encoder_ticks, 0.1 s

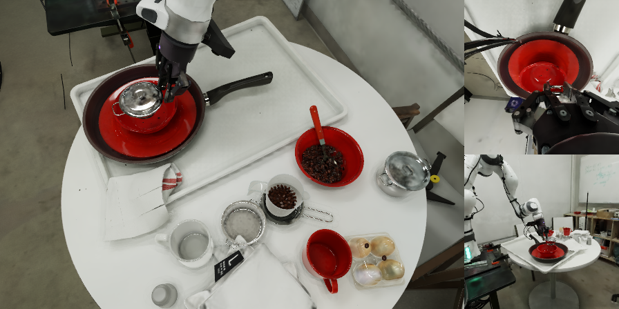R joints 38 35 -35 -128 -13 157 101, 547 -39 126, 5 -40 -92, 98 18 -3, 38. Camera 1028 -34 688, -43 15 -89, 31 95 1
2481,2441,1654,592,1897,3831,3195,38

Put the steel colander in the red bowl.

2503,2410,1629,520,1895,3875,3229,0
